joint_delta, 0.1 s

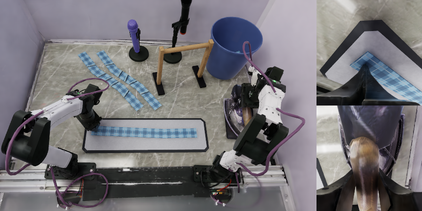R joints -28 85 65 -48 -12 -25, 284 -437 122, 43 0 -90, -1 -100 -1, 37. L joints -19 80 40 -48 -9 -63, 186 235 25, 10 12 -99, 69 -72 -2, 0. Camera -217 -6 980, 49 -4 -87, 1 -100 6

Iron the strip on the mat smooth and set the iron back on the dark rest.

R493513460534506501463 L502503485524500502500
